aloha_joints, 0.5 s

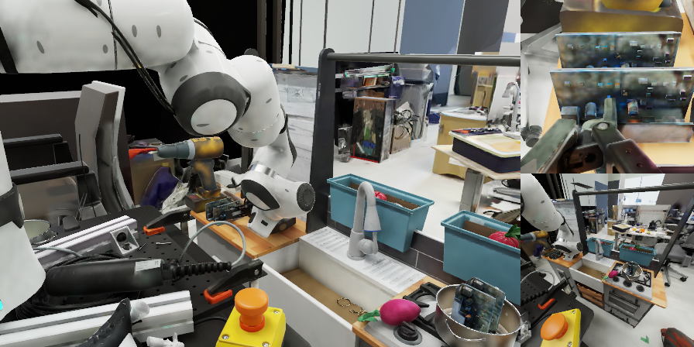R joints -8 88 33 -70 46 137 42, 602 377 31, -6 90 -43, 100 7 0, 56. Camera 70 -558 512, 53 79 -31, 83 -56 0
[-0.137, 1.545, 0.584, -1.227, 0.810, 2.394, 0.730, 0.61]

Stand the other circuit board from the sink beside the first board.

[-0.130, 1.536, 0.573, -1.234, 0.809, 2.396, 0.742, 0.18]
